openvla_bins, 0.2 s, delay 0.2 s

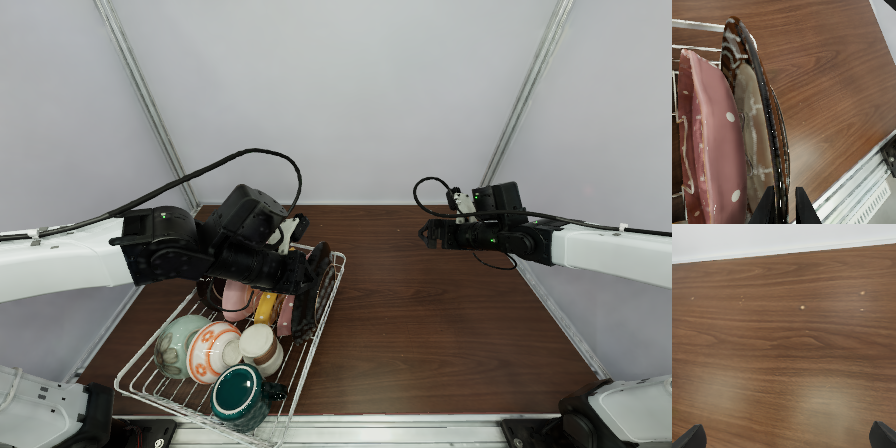R 262 27 630, -28 2 96, 96 6 28, 93. L -50 106 460, 58 35 73, 80 -9 -60, 11. Camera 582, 0 -77 -63

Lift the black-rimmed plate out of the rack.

128 128 128 128 128 128 255 128 128 128 129 127 128 0
